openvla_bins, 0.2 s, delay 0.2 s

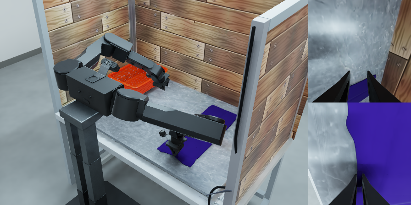R 110 271 1700, -3 83 56, 64 -41 65, 8. L 67 -95 2005, 31 48 82, 52 -80 28, 29. Camera 1208, 0 -83 -56

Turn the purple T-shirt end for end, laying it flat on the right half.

133 129 127 129 129 128 0 128 128 128 128 128 128 76
